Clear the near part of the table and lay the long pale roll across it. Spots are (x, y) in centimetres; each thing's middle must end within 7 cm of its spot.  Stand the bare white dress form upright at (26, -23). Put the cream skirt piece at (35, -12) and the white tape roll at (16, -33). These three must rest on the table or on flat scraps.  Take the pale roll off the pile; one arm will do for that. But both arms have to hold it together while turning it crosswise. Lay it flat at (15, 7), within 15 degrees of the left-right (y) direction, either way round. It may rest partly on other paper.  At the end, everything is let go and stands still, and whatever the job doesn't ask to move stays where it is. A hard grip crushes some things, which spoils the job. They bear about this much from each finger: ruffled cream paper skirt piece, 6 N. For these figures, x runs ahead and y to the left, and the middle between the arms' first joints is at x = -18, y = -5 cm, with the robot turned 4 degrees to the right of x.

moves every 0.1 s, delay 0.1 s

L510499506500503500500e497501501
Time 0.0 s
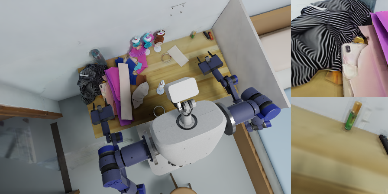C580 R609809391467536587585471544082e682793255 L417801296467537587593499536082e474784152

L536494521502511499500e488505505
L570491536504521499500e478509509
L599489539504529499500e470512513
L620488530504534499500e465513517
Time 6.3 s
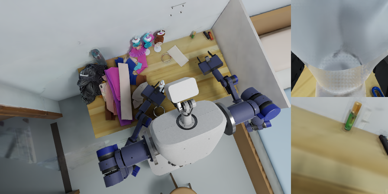C580 R609809391467536587585471544082e682793255 L529793327555528579582501443044e466801189

L500500500500500500491
L500500500500500500491
L500500500500500500491
L500500500500500500491
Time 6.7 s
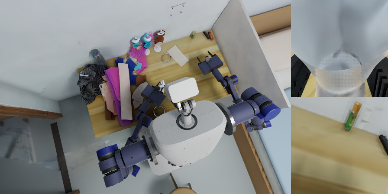C580 R609809391467536587585471544082e682793255 L529793327555528579582501443032e466801189

L500500500500500500491
L500500500500500500491
L500500500500500500491
L500500500500500500495
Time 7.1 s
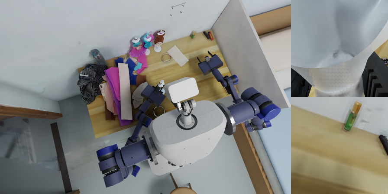C580 R609809391467536587585471544082e682793255 L529793327555528579582501443026e466801189

L500500500500500500495
L500496500500500500495
L500492500500500500506
L502478504
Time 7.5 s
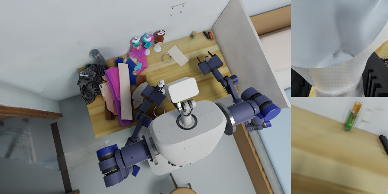C580 R609809391467536587585471544082e682793255 L529793327555529579582501443026e467801190

L504464509
L502477506
L501494502
hold
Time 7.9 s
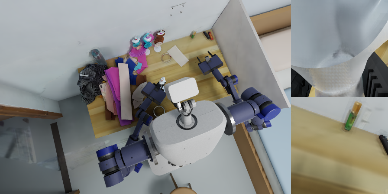C580 R609809391467536587585471544082e682793255 L530783329555528579582501443026e470802196

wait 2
L504500505e497501506
L516503518500501499500e493503524
L530506533501503498500e488504546
L537507546502503499500e484501564
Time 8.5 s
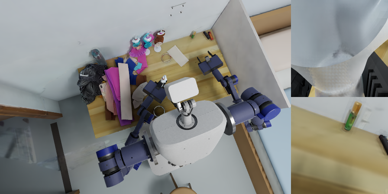C580 R609809391467536587585471544082e682793255 L534785335556528578582499442026e468802203

L538508555501503501500e483496576
L533509561502502503500e482488581
L524507562503501503500e482481577
L514503557503500504500e485477567
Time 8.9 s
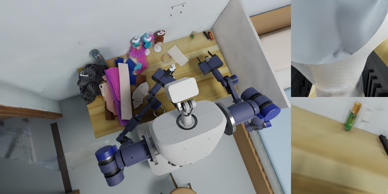C580 R609809391467536587585471544082e682793255 L549790358558528576580500440026e461799232

L506499546503499504500e489478552
L502498529502500503500e493485531
L500498511e498494511
L500498502
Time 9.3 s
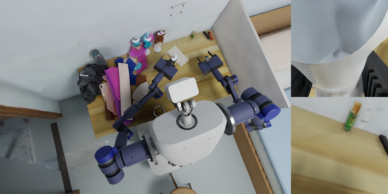C580 R609809391467536587585471544082e682793255 L551791375556529578580504440026e456792251

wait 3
L500501500
L500503500
L500504500
L500504500
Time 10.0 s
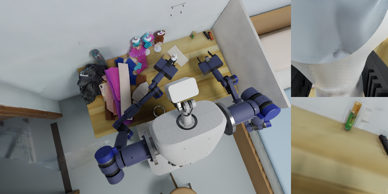C580 R609809391467536587585471544082e682793255 L551792375556529578580504440026e456792252

L501504500
L500504500
L500504500
L500503500
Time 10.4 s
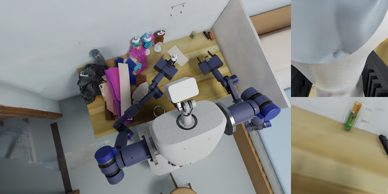C580 R609809391467536587585471544082e682793255 L551793375557528578580504440026e457792251

L500501499500500500540
L500501500500500500540
L500501500500500500537
L500500500500500500521
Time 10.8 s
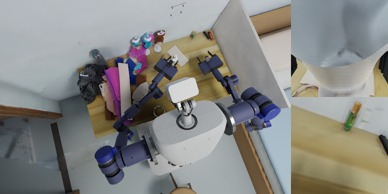C580 R609809391467536587585471544082e682793255 L552793375557528578580504440063e457793251

L500500500500500500505
hold
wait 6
L492500491e493504491
L475500470499500498500e476512472
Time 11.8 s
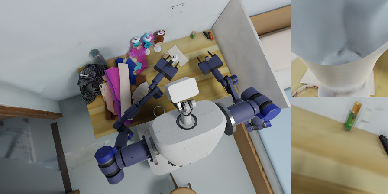C580 R609809391467536587585471544082e682793255 L551793374557528577580505440076e455793249

L463500454497499497500e463515459
L469502461497499498500e469510465
L486503483e486504484
L497502496
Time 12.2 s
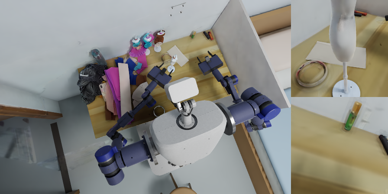C580 R609809391467536587585471544082e682793255 L540794359557529577580501441076e445797237

hold
hold
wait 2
L501500498501502501500e495499502
L503501490501505504500e485496505
